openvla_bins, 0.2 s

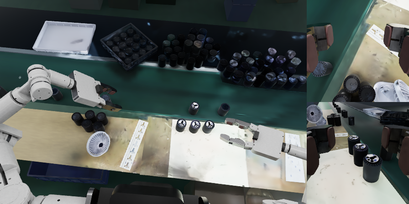R 395 148 1160, -89 -28 37, 44 -76 47, 92. L -207 -10 1162, 53 23 82, 30 85 -43, 101. Camera 1278, 1 -48 -88

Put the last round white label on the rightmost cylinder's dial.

done
